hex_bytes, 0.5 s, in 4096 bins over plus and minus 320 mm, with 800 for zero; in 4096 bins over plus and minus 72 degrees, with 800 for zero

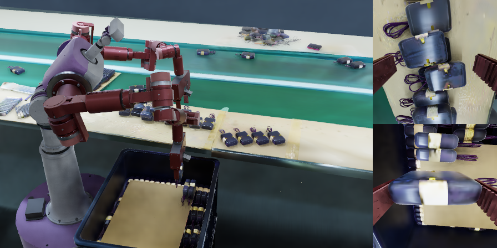R -36 1221 1412, 1 100 2, -15 2 -99, 87. L -18 1067 1723, 9 100 -4, -33 -1 -94, 92. Camera 1173, 0 56 83, 100 0 0

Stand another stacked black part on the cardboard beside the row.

7FB8089437CA7F68358007D278F86D807784717000
